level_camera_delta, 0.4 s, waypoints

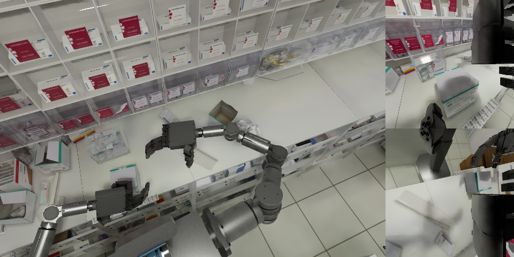R -74 1028 491, 2 99 -14, 75 -11 -65, 162, tips -101 2 163, -212 -170 119, -192 -197 120, -51 -80 42, -35 -101 40. L -363 1126 356, -32 52 79, 80 -30 52, 163, tips -105 9 160, -200 183 117, -177 207 117, -47 84 41, -29 104 40. Camera 1305, 0 85 53, 100 0 0

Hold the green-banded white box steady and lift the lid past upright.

R482558493501502476499t500500500i500500500m500500500r500500500l500500500 L494565516549510516499t500500500i500500500m500500501r500500500l500500500
